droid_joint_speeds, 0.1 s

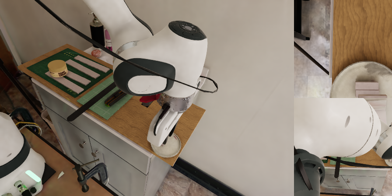R joints -28 -4 -20 -151 1 151 -93, 292 -328 60, 3 1 -100, 100 -2 3, 28. Camera -36 -420 533, 63 34 -70, 53 -85 7

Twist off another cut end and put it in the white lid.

[0.00, 0.09, 0.01, 0.00, 0.02, 0.09, -0.01, 0.79]
